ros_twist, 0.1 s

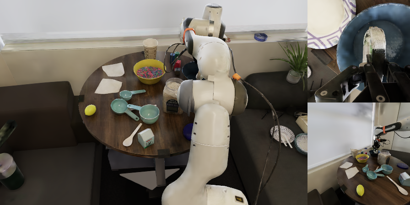R 726 -152 82, -1 0 -100, 55 84 0, 20. Camera -306 171 897, 70 -4 -71, -6 -100 0

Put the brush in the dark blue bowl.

twist: {linear: {x: -0.003, y: 0.001, z: -0.025}, angular: {x: 0.00, y: 0.00, z: 0.00}}
gripper: {position: 0.000}
